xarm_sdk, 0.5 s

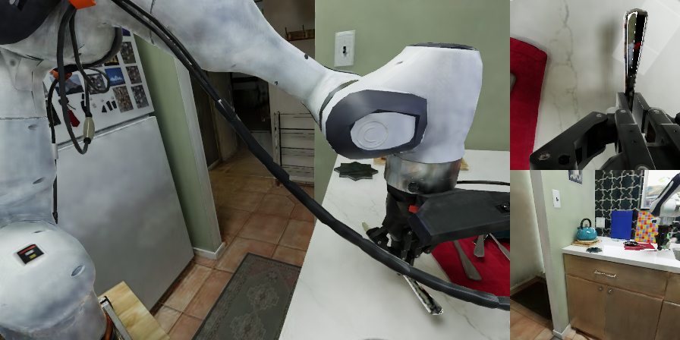R 429 -384 53, 3 -1 -100, -76 65 -3, 12. Camera 39 -438 410, 64 64 -42, 67 -74 -10
arm.set_servo_cartesian([428.7, -383.8, 53.3, -178.3, 0.8, -130.8])
arm.set_gripper_position(117)

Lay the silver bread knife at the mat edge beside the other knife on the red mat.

arm.set_servo_cartesian([505.6, -402.1, 56.0, -179.7, -0.1, -142.7])
arm.set_gripper_position(0)
